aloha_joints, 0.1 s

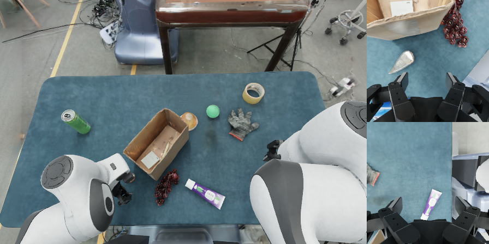R joints -1 -39 1 -154 1 112 44, 319 -248 298, -6 0 -100, -100 -1 6, 85. L joints 26 -35 -45 -174 -49 139 30, 280 199 126, 1 -11 -99, -75 -66 7, 62. Camera 225 -29 847, 40 4 -91, 6 -100 -2
[0.458, -0.614, -0.782, -3.039, -0.852, 2.417, 0.521, 0.73, -0.018, -0.688, 0.016, -2.692, 0.017, 1.947, 0.769, 1.00]

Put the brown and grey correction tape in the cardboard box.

[0.661, -0.257, -0.515, -2.820, -0.772, 2.394, 1.214, 0.73, -0.018, -0.688, 0.016, -2.692, 0.017, 1.947, 0.769, 1.00]
